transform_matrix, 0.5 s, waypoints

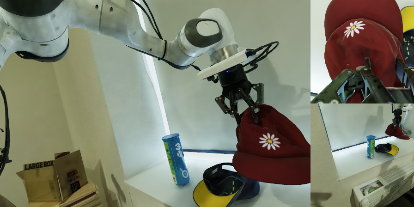R 598 -333 249, -8 -8 -99, 10 99 -9, 43. Camera 40 -449 354, 79 61 2, 59 -77 -25
matrix: -0.992 0.096 -0.084 0.598 0.103 0.991 -0.084 -0.333 0.075 -0.092 -0.993 0.249; gripper: 0.043

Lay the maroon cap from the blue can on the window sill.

matrix: -0.970 0.144 -0.195 0.607 0.186 0.958 -0.217 -0.383 0.156 -0.247 -0.956 0.159; gripper: 0.004
